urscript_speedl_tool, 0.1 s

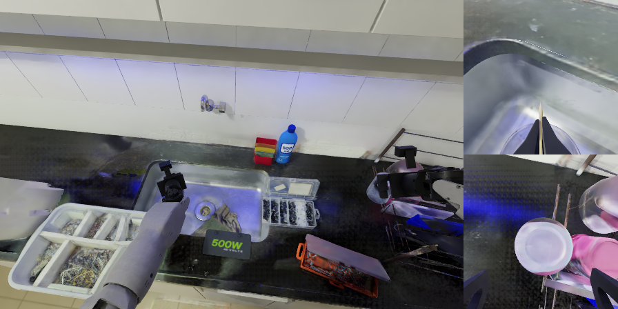R 489 613 342, 13 86 50, 99 -15 0, 90. L -265 844 508, -34 51 79, 92 1 38, 2. Base. Head 0 54. Camera 820, 0 80 59, 100 0 0

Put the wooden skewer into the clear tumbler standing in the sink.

speedl(in_tool([0.000, 0.000, 0.000, 0.00, 0.00, 0.00]), a=5) # right
rq_move(0) # right
speedl(in_tool([0.009, 0.010, 0.001, -0.02, 0.04, -0.02]), a=5) # left
rq_move(255) # left
set_base([0.000, 0.000, 0.00])
set_head([0.00, 0.00])
